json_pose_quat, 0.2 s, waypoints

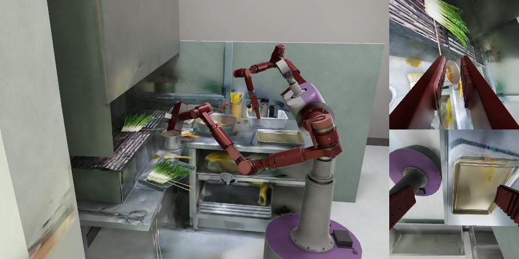R 339 -413 207, -30 -1 -95, 2 -100 1, 92. L 873 -20 281, 60 -71 -37, -19 -57 80, 16. Base. Camera 524 1796 897, 10 -93 -34, -99 -11 0
{"right": {"position": [0.339, -0.413, 0.207], "rotation": [0.004, 0.988, 0.011, -0.151], "gripper": 0.092}, "left": {"position": [0.873, -0.020, 0.281], "rotation": [0.459, 0.825, 0.068, 0.323], "gripper": 0.016}, "base": [0.000, 0.000, 0.000]}

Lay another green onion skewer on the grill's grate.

{"right": {"rotation": [0.004, 0.989, 0.011, -0.150]}, "left": {"position": [0.870, 0.004, 0.263], "rotation": [0.458, 0.828, 0.057, 0.317]}, "base": [0.000, 0.000, -0.001]}
